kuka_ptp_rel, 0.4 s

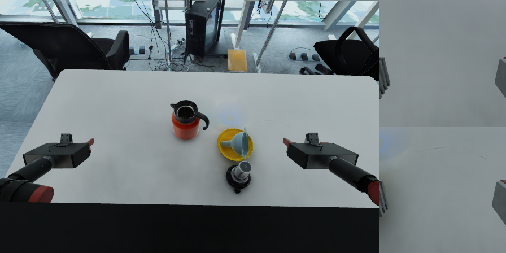R joints 82 -75 -78 -130 20 76 0, 397 -376 168, 73 1 -69, 1 -100 0, 70. L joints -56 -89 110 -145 23 67 -15, 398 401 133, 73 2 -68, 2 -100 0, 70. Torso joints 619. Base. Head 0 60. Camera 109 3 734, 52 0 -86, 1 -100 1

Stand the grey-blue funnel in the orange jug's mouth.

SET_base({forward 20.4, left -0.7, turn_left 0.00})
